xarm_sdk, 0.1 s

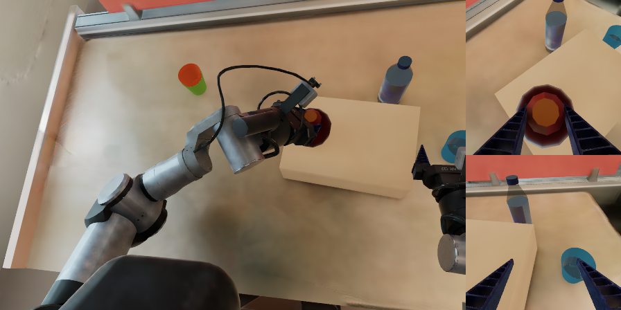R 432 -456 174, 90 -2 -43, -2 -100 -1, 92. L 499 -155 218, 47 -53 -70, -74 -67 0, 50. Camera 159 -167 993, 29 25 -92, 7 -97 -24
right.set_servo_cartesian([431.8, -455.9, 174.3, -178.8, -64.7, -2.4])
right.set_gripper_position(758)
left.set_servo_cartesian([499.1, -155.3, 217.5, 179.8, -45.2, -47.8])
left.set_gripper_position(415)

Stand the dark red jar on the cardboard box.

right.set_servo_cartesian([431.8, -455.8, 174.2, -178.7, -64.6, -2.5])
right.set_gripper_position(763)
left.set_servo_cartesian([499.8, -153.0, 215.4, 180.3, -44.9, -47.9])
left.set_gripper_position(71)
